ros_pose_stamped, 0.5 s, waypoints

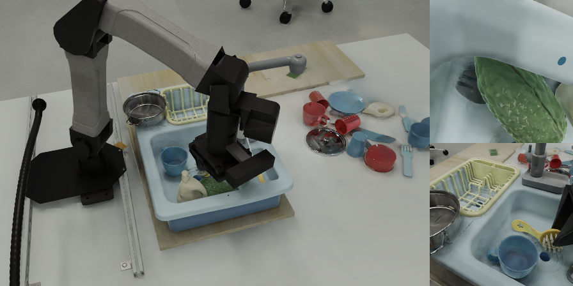R 233 -123 82, -4 7 -100, -94 -34 1, 23. Camera 81 -704 701, 21 70 -68, 96 -29 0
pose: {position: {x: 0.2332, y: -0.1229, z: 0.0820}, orientation: {x: -0.817, y: 0.576, z: 0.036, w: 0.016}}
gripper: {position: 0.0230}

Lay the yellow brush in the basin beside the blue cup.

pose: {position: {x: 0.2332, y: -0.1229, z: 0.0820}, orientation: {x: -0.817, y: 0.576, z: 0.035, w: 0.017}}
gripper: {position: 0.0380}
